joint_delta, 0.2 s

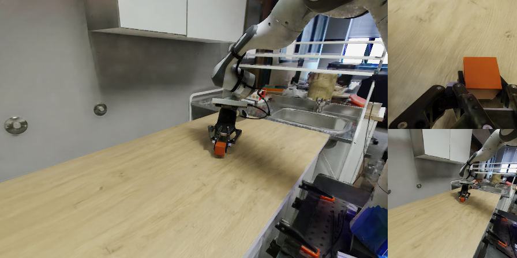R joints -18 33 0 -109 35 103 28, 494 -9 31, -30 69 -66, 92 40 1, 39. Camera 123 564 374, 62 -69 -36, -74 -67 2

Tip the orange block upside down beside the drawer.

R576372492377465668609461
